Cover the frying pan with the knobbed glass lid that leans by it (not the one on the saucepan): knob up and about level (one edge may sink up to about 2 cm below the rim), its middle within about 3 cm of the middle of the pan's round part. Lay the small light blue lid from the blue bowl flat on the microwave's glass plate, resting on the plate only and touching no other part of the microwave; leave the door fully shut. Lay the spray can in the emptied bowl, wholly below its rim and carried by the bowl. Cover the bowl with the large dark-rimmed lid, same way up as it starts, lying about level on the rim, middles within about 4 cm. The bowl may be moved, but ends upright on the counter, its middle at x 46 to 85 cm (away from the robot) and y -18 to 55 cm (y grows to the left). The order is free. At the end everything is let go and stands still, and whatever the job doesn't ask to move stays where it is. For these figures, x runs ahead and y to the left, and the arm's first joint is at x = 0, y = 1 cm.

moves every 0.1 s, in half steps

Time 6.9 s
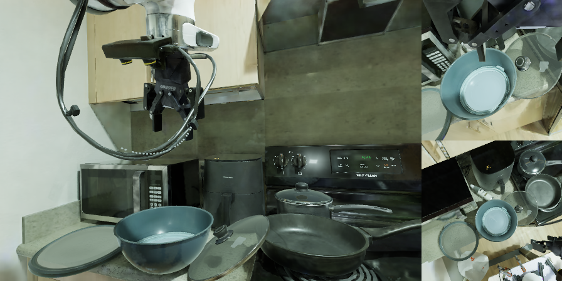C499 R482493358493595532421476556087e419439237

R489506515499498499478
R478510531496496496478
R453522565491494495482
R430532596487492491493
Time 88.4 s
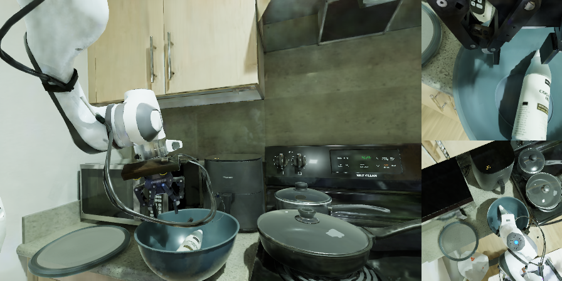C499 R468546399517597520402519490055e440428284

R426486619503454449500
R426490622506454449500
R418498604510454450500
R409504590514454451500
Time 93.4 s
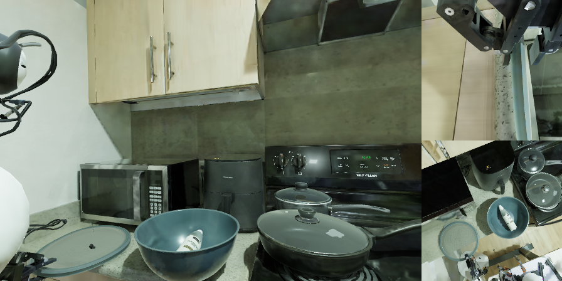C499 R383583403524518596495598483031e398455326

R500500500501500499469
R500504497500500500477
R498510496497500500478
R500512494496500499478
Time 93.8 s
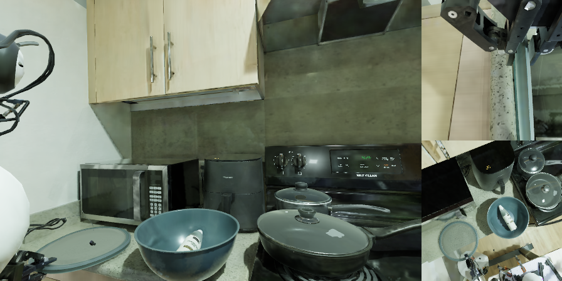C499 R383581403523515596495599485021e397455325

R500512494496500499478
R500512494
R501512496
R501512496
R501512496
R500500494501500499490
R500488494507500495490
R500472492514500494490
R498454490518500492490
R498442485519500493480
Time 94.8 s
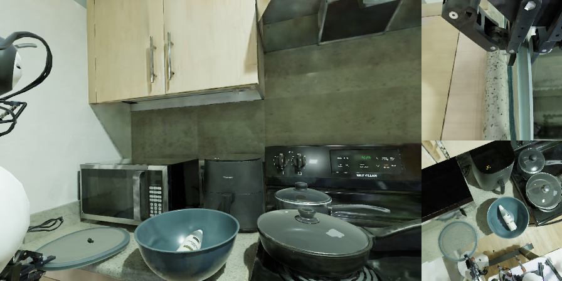C499 R382579403522510597498599490018e396456325

R499434480521502495481
R503426479521504495483
R503418479522504496484
R506410478522504496485
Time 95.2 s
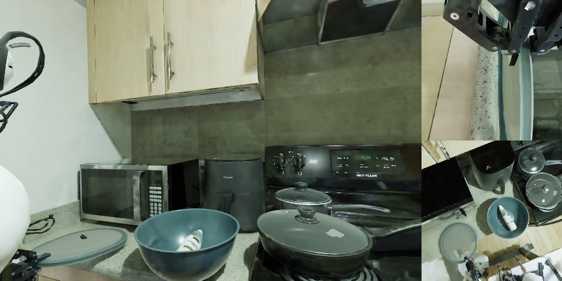C499 R381575401522504597501600496015e393456323

R505398480525504496485
R503392476527506497490
R501388472525506499490
R490372451527510497490
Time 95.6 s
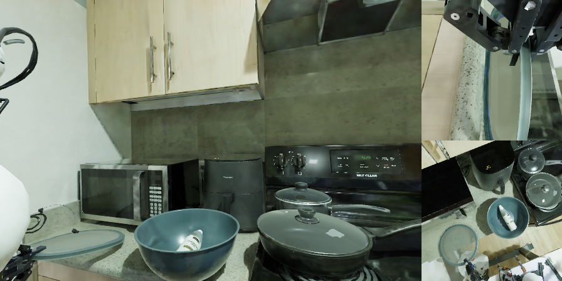C499 R380569399522497597502600502014e392454321

R482356433528512496490
R494336420528520493490
R508324413528526493490
R562330437524536492490
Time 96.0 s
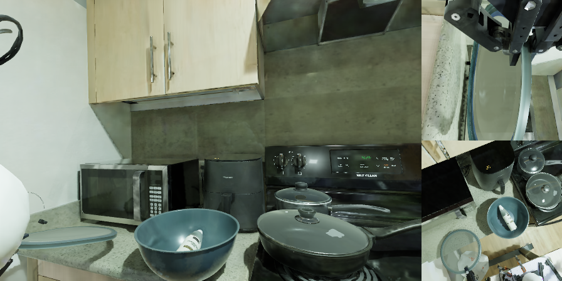C499 R377553388531487594505599512013e393449312

R607342462519544493490
R648364488514550494490
R668382498511552494490
R674404503510550495490
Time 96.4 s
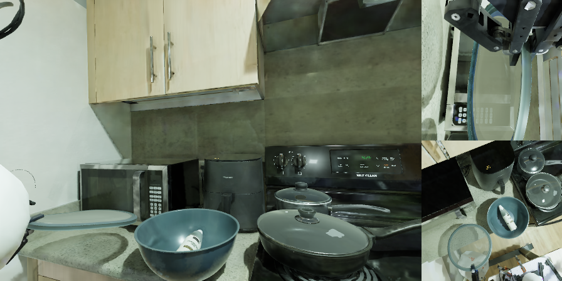C499 R391541385548483586509598515013e398442307

R670420502508548497490
R664436497505544497490
R662448492505544497490
R664454491504542498490
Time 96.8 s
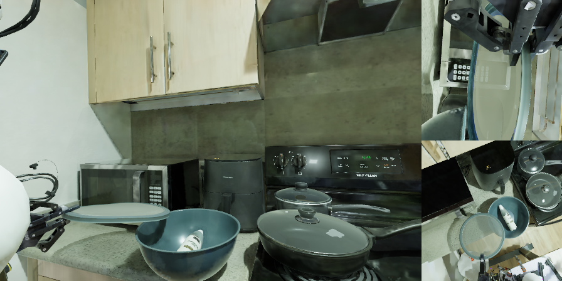C499 R416536387566481573514598513012e405439307

R664458491504542498490
R667458491506542500490
R667458491506544500490
R665458490506544500490
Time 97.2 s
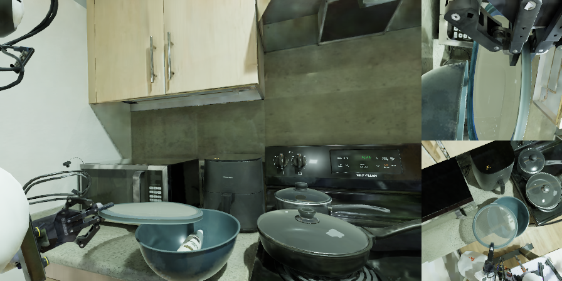C499 R439536388579480558517598510012e411439311

R662460490506542500490
R630460490506534500490
R599460495506526500490
R555460498506516500490
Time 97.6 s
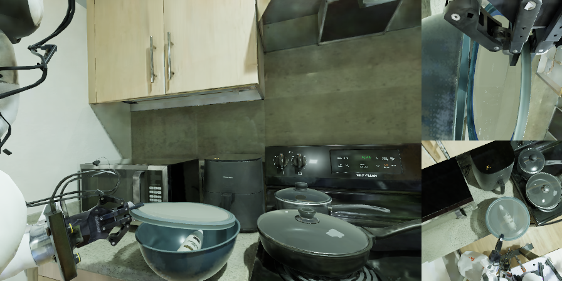C499 R457536386587480545518598507012e415439313

R528460501504508498490
R511460502504504498490
R509460502
R510460501
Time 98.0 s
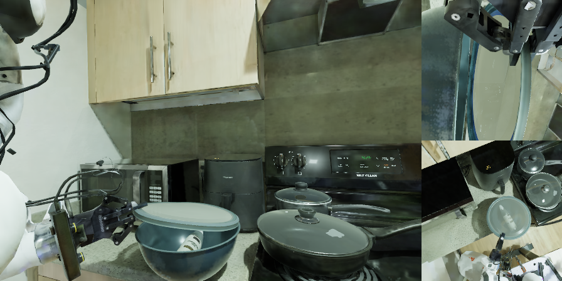C499 R459536386588481543518598507012e416439314

R510460501
R510462501
R508470500
R505480497
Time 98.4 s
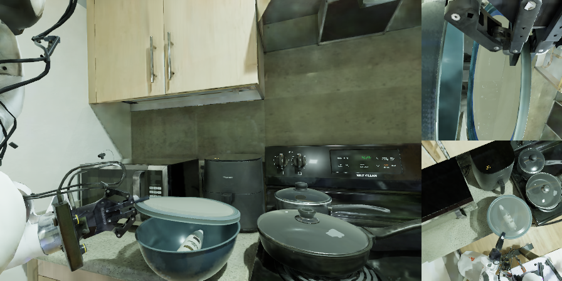C499 R461531387589480541518598508012e418437311

R503492494
R498500493
R497504495
R496504499
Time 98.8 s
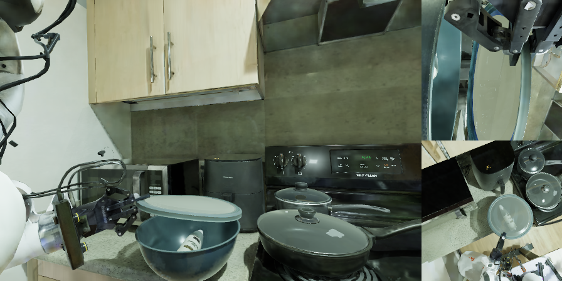C499 R461530386589479542519598508012e419436310

R494504500
R496502502
hold
hold
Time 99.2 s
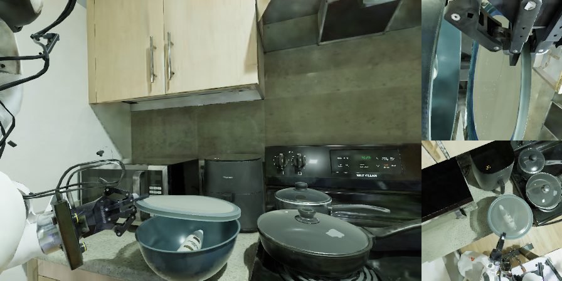C499 R461530386588479542519598508012e418436310

hold
hold
hold
hold
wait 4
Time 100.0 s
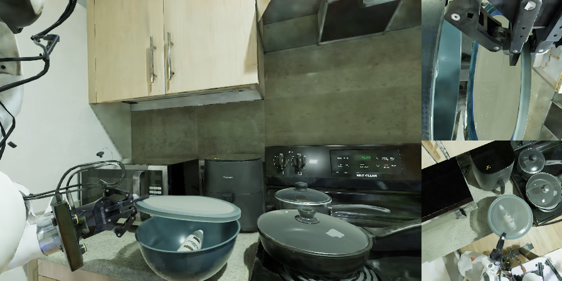C499 R461530386588479542519598509012e418437311

hold
R500512503
R501524501
R504538501
R504548501
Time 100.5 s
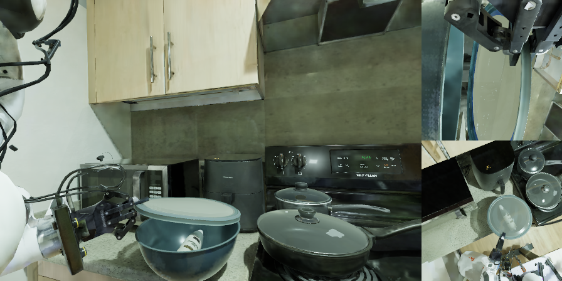C499 R460532387588479542519598509012e417438312

R506550503
R506546503
R507532501
R507524501
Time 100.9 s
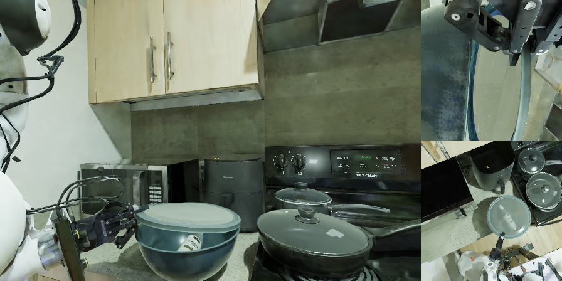C499 R460538387587477543521597510012e415441318

R508518500
R507516498499504504490
R507514498497504506514
R508514497497504506511
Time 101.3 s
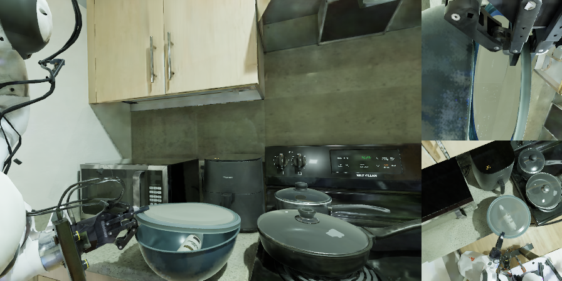C499 R460538387587477543521597510017e414442319

R504520496495504509511
R501524493492502515500
R494526492490502520500
R489530488487502526500
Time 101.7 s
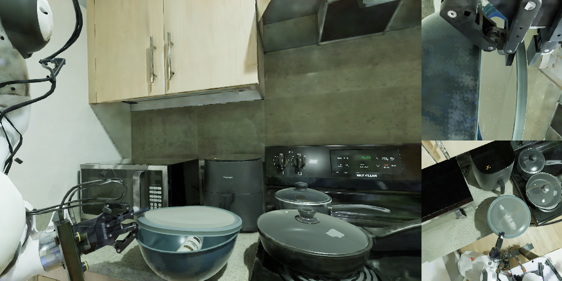C499 R461540388588480543518598509023e415442319

R488534484485504529500
R488534481483502528500
R488524481487502521500
R488518481489500512500
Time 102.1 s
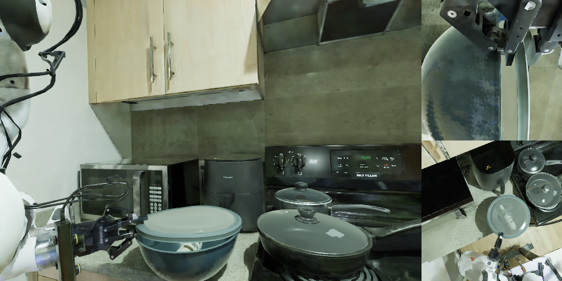C499 R459547388590494543505600504023e416440317

R490510481491500508500
R493510481492500506500
R493510481492500506500
R495510482492502506500
R495510482492502506500
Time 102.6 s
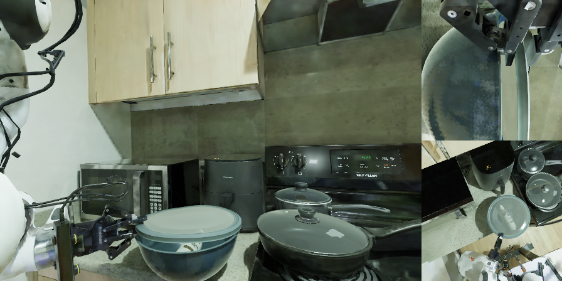C499 R459547387590495543504600504023e416440316

R495510482492502506500
R495508485493500505500
R499504489
R501500493
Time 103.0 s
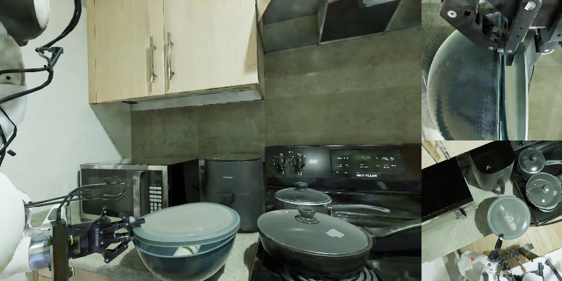C499 R458548385590498543502600501023e417439315

hold
hold
hold
hold
R486496498
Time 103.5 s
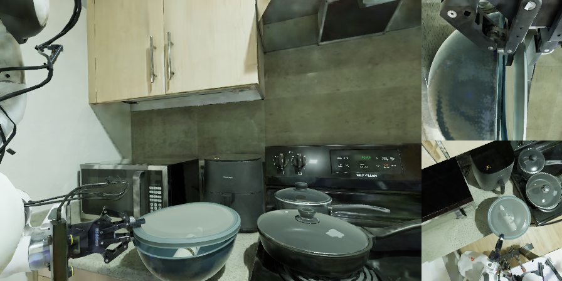C499 R458548385590499543502600500023e417438314

R471494493
R455490487
R441486485
R425470479503498497536
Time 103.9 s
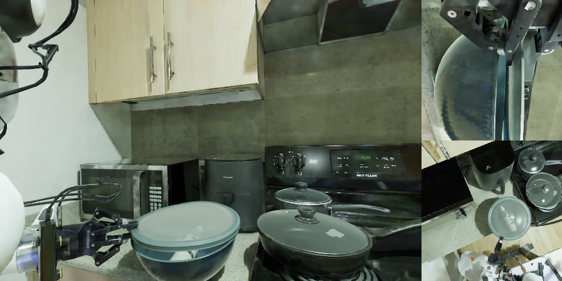C499 R453549382591501542500600499025e416438312

R414458474504498496536
R427446477503500494533
R445438483504500493523
R470446495504502493513
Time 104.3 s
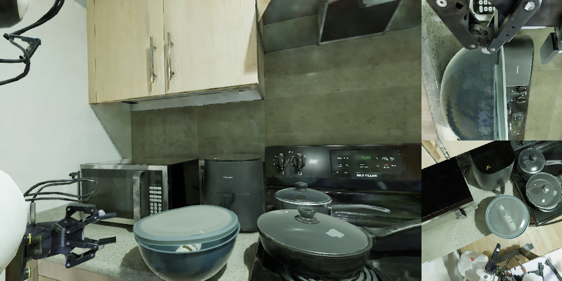C499 R442545378590502543499600498058e414436308

R489458501505502494500
R497470503505502494500
R499476501504502493500
R500480500504502493500
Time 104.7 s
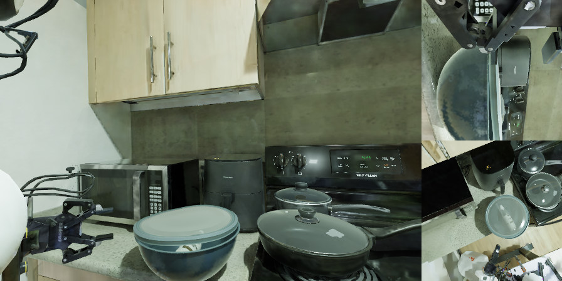C499 R441542378590501543499600499060e415435306

R500480500504502493500
R499484501504500493500
R497490503
R497494503
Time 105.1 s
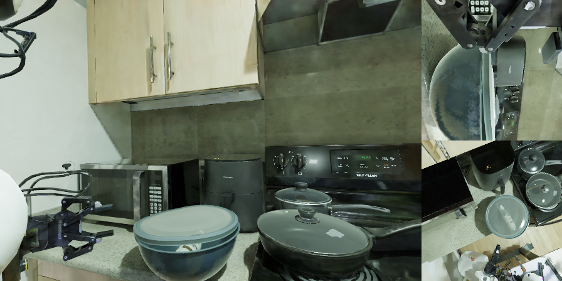C499 R441540378590498543502600500060e415435306

R499500504
R500502503
R500504503
R500504503
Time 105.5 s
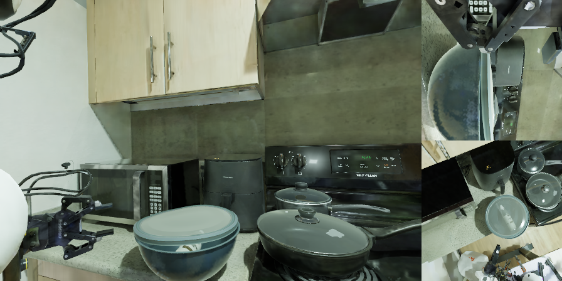C499 R441540378590498543502600500060e414435305

R500504503
R499504501
R499504501
hold
hold
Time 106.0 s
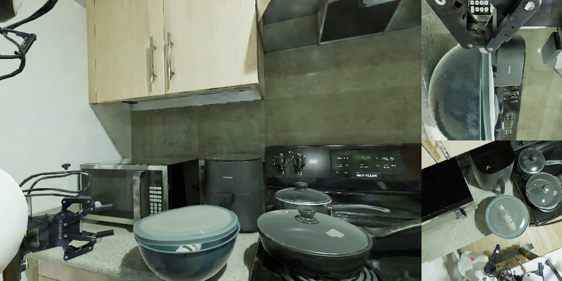C499 R441540378590498543502600500060e414436306

hold
hold
hold
hold
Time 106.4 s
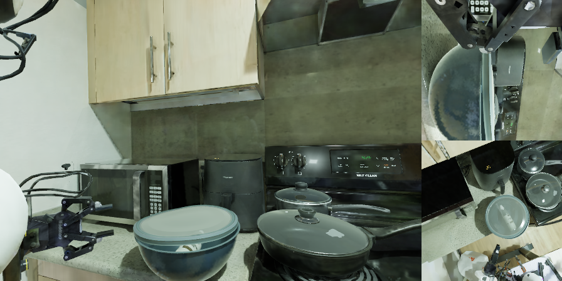C499 R441540378590498542503600500060e414436306

hold
hold
hold
hold
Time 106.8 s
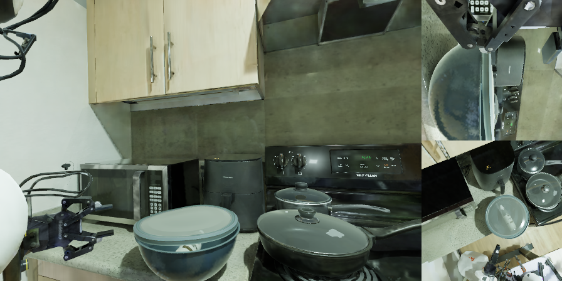C499 R441540378590498542503600500060e414436306

hold
hold
hold
hold
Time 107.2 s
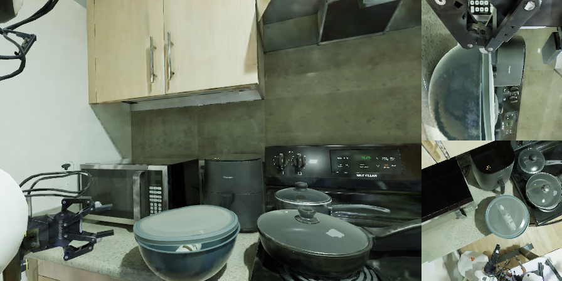C499 R441540378590498542503600500060e414436306

done
